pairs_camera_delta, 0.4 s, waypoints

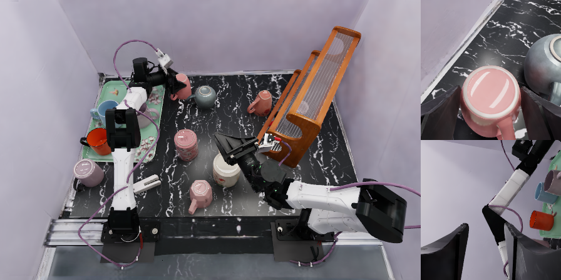R 31 -7 785, -47 -84 29, 2 32 95, 45. L -136 -273 1153, 86 -33 40, 50 74 -46, 69. Camera 953, -1 -50 -86

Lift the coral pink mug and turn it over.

R: position x=+0 y=+0 z=+0 grip=-1 | L: position x=-13 y=-1 z=+1 rotation rx=-0.1 ry=+0.4 rz=+0.8 grip=+20
